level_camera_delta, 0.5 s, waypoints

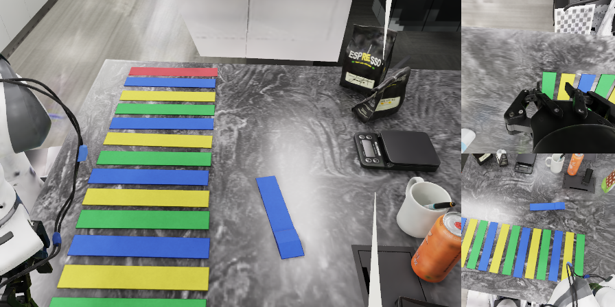R -317 623 307, 3 100 -2, -2 2 100, 66. Camera 711, 1 70 72, 100 -1 0

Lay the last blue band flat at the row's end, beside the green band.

R673480548498562503501
